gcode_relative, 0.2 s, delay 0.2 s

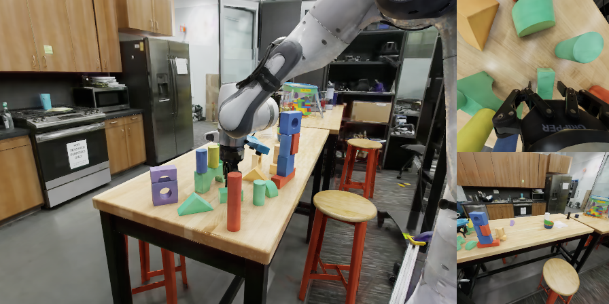R 557 -10 25, 0 0 -100, -80 60 0, 67. Camera 88 582 399, 60 -74 -30, -77 -63 1

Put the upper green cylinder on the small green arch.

G91 G1 X-13.6 Y-6.7 Z33.5 A0.0 B0.0 C0.0 S65.9
